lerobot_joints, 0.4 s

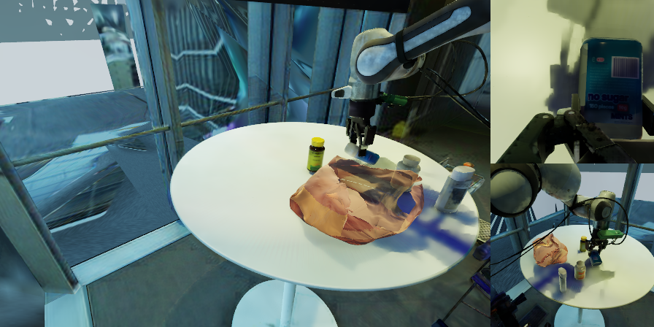R joints -21 44 16 -81 -14 114 -62, 683 -106 60, -14 3 -99, -87 48 13, 58. Camera 281 567 404, 75 -45 -48, -53 -85 -2
{"j1.pos": -21.2, "j2.pos": 44.4, "j3.pos": 16.4, "j4.pos": -80.7, "j5.pos": -14.1, "j6.pos": 114.3, "j7.pos": -62.3, "grip.pos": 66}

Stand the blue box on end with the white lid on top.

{"j1.pos": -35.1, "j2.pos": 42.9, "j3.pos": 26.2, "j4.pos": -85.8, "j5.pos": -0.1, "j6.pos": 117.0, "j7.pos": -84.4, "grip.pos": 21}
